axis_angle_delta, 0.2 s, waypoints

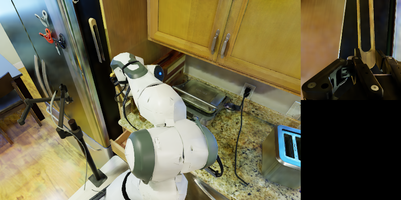R 314 441 419, 2 88 -48, -99 -4 -11, 25. Camera -203 -220 1051, 55 45 -70, 62 -78 -1

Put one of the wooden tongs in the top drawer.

position: -0.3 -2.7 -4.4; rotation: -0.88 -0.46 -0.14 21.0; gripper: 0.0
